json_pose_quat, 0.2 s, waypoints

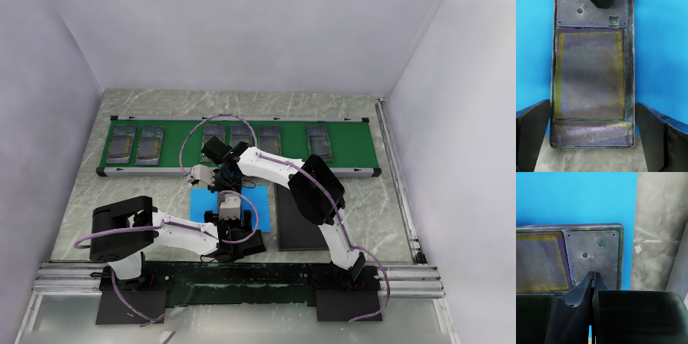R 267 43 27, 0 30 -95, 100 1 1, 0. L 163 42 25, 81 4 -59, 4 -100 -1, 80. Camera -181 -15 962, 49 -3 -87, -1 -100 3
{"right": {"position": [0.267, 0.043, 0.027], "rotation": [0.105, -0.695, -0.703, -0.108], "gripper": 0.000}, "left": {"position": [0.163, 0.042, 0.025], "rotation": [0.013, -0.890, -0.017, -0.455], "gripper": 0.080}}

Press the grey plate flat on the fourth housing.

{"right": {"position": [0.267, 0.025, 0.055], "rotation": [0.100, -0.725, -0.672, -0.114]}, "left": {"gripper": 0.062}}
